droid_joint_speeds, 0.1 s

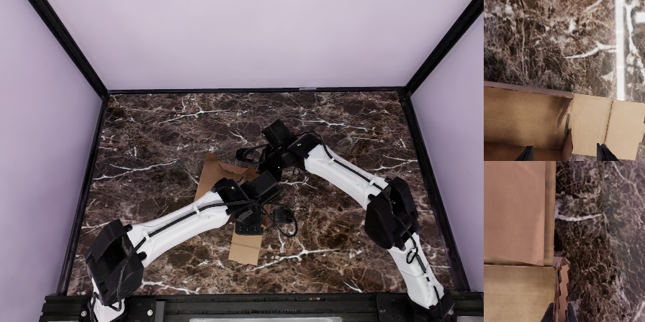R joints 44 142 121 -46 -16 -34, 405 5 41, 10 46 -88, 97 -23 -1, 8. L joints -56 117 94 -54 7 37, 230 23 92, 1 -25 -97, -100 7 -3, 45. Camera 40 58 908, 42 0 -91, -1 -100 -1

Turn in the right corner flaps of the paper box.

[0.01, 0.01, 0.02, -0.01, 0.00, 0.01, 0.94, 0.00, 0.03, 0.05, -0.05, -0.01, 0.02, 0.49]
